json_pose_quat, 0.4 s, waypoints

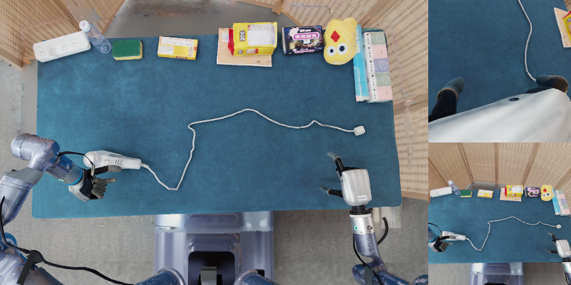R 301 -377 145, 39 52 -76, 92 -15 37, 102, tips 13 60 148, 11 155 151, -5 80 82, -21 78 76, -36 78 70. L 286 314 155, 28 -72 -64, -53 44 -72, 62, tips -9 80 137, 2 136 154, 12 75 84, 26 81 77, 41 83 66. Camera 316 -17 1021, 9 1 -100, 1 -100 -1
{"right": {"position": [0.301, -0.377, 0.145], "rotation": [0.056, -0.676, -0.649, -0.343], "gripper": 0.102, "thumb": [0.013, 0.060, 0.148], "index": [0.011, 0.155, 0.151], "middle": [-0.005, 0.080, 0.082], "ring": [-0.021, 0.078, 0.076], "little": [-0.036, 0.078, 0.070]}, "left": {"position": [0.286, 0.314, 0.155], "rotation": [0.006, -0.315, 0.849, -0.424], "gripper": 0.062, "thumb": [-0.009, 0.080, 0.137], "index": [0.002, 0.136, 0.154], "middle": [0.012, 0.075, 0.084], "ring": [0.026, 0.081, 0.077], "little": [0.041, 0.083, 0.066]}}

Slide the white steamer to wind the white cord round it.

{"left": {"position": [0.296, 0.327, 0.135], "rotation": [0.111, -0.502, 0.759, -0.400], "gripper": 0.059}}
